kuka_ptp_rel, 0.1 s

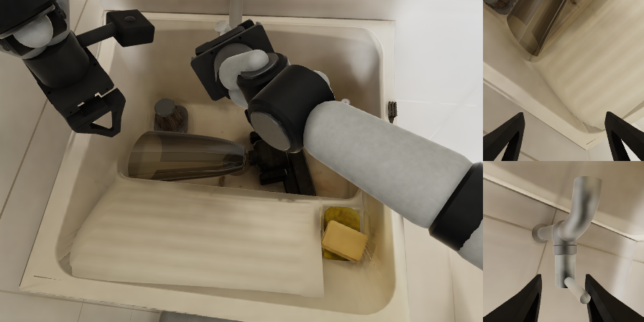R joints 38 149 90 -119 -43 -23 -34, 542 -12 389, 84 26 -48, -42 86 -28, 38. L joints -132 23 -113 -74 83 65 -59, 397 142 403, -2 -2 -100, -69 -72 3, 69. Camera 165 -105 811, 40 11 -91, 13 -99 -6

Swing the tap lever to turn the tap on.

R: PTP_REL {A1 -0.20, A2 0.00, A3 -1.25, A4 1.69, A5 -3.48, A6 -0.86, A7 6.40}
R: GRIP(31.9)
L: GRIP(68.3)
